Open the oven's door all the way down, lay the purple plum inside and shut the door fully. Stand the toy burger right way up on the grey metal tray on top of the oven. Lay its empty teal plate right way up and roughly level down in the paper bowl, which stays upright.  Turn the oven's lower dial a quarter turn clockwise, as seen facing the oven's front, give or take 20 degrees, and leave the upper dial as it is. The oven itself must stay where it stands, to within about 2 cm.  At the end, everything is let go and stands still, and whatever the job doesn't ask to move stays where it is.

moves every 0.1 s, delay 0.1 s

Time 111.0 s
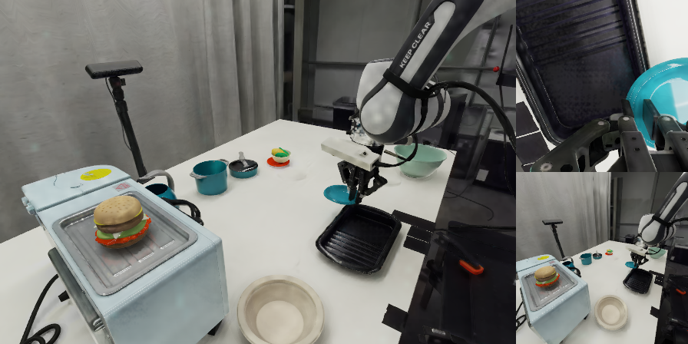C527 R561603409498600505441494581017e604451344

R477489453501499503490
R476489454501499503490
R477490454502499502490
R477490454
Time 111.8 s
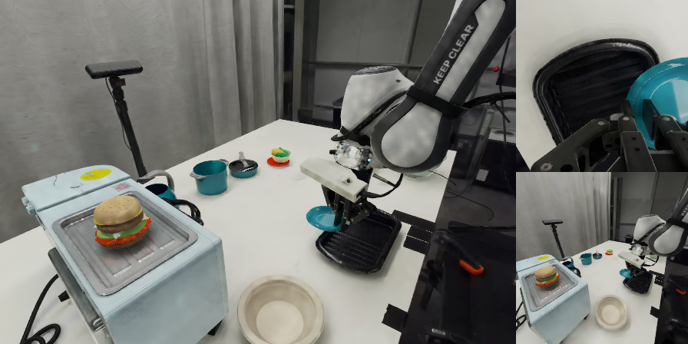C527 R544604383497600506441493581017e602450337

R477491456501499502490
R477491457
R477491457502499502490
R476492458502499502490
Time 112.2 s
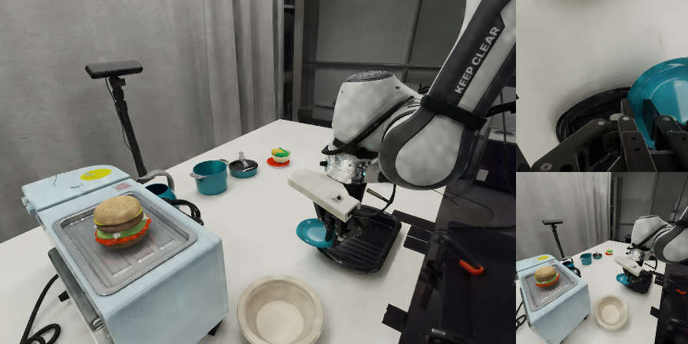C527 R536604371496600507441492581017e600449333

R475492458
R474493459
R473494460
R472495461
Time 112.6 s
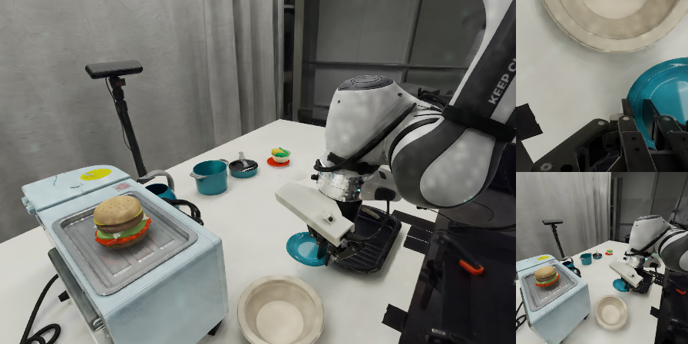C527 R529604358494600507441491581017e599450330

R472497461502499500490
R472499461
R474499464
R480499474
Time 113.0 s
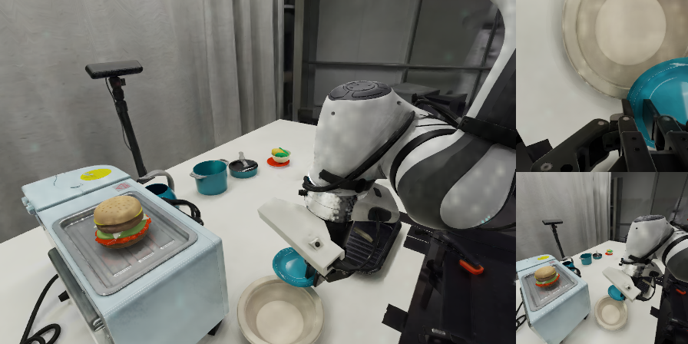C527 R521604345493599508442489580017e596450327

R483498479
R485498484501499499490
R487497485
R488497486
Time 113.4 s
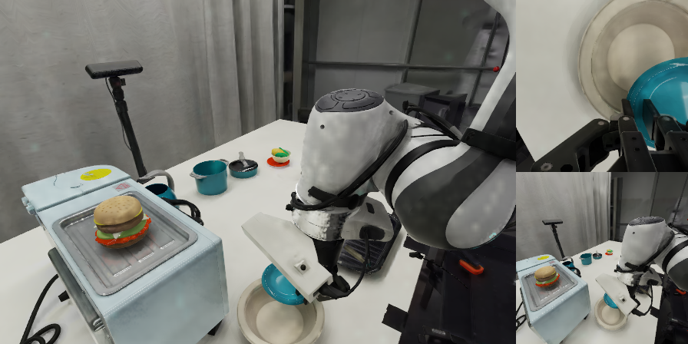C527 R516604338493599508442489581017e592452325

R490496487
R491496489
R492496491502498499490
R493496492e499500490
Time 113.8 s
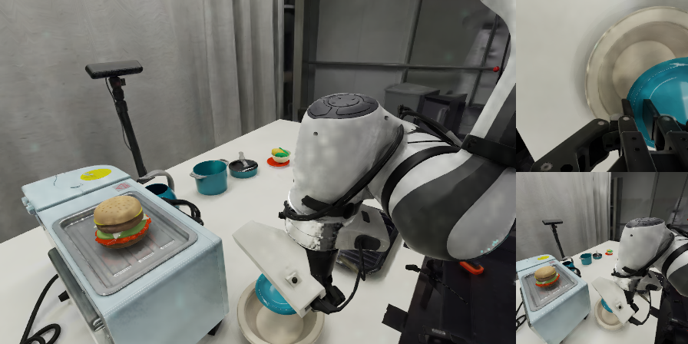C527 R513605334493599508442489580017e591452324

R494496492e500500490
R494495492
R495495494
R497495498
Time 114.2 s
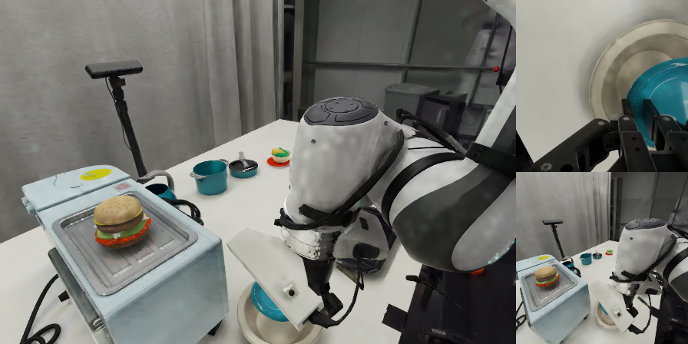C527 R511605331492599509440488579017e590453322

R499495501
R499495501
R500495500
R499495499
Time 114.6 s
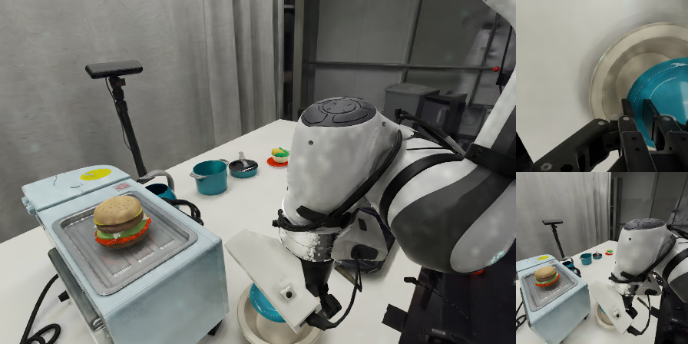C527 R511605331493599510440488579017e589453322

R500496499
R501496500
R501497500
R502497500
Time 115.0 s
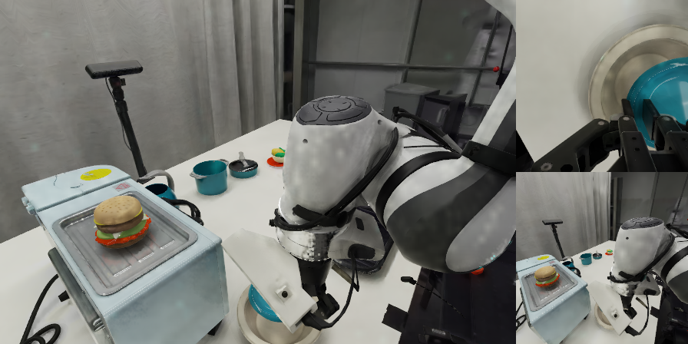C527 R510604331493599510441488580017e589453321

R501497500
R501497500
R502498500
R502499500
R502500500
